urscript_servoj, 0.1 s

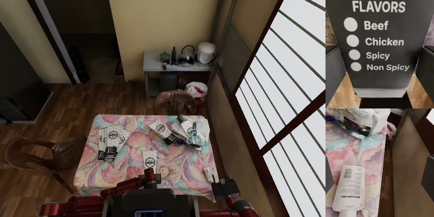R joints 52 -92 79 117 -50 -15 -153, 289 -444 139, 93 -2 -36, 9 -96 28, 78. L joints -103 -120 165 -72 -5 104 -80, 283 28 14, 2 0 -100, 5 -100 0, 63. Camera -53 -28 1258, 64 -3 -76, -2 -100 2
servoj([0.9021, -1.6090, 1.3791, 2.0390, -0.8764, -0.2532, -2.6697]) # right
rq_move(1) # right
servoj([-1.8048, -2.0946, 2.8778, -1.2496, -0.0792, 1.8081, -1.4023]) # left
rq_move(48) # left

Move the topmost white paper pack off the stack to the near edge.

rq_move(52) # left
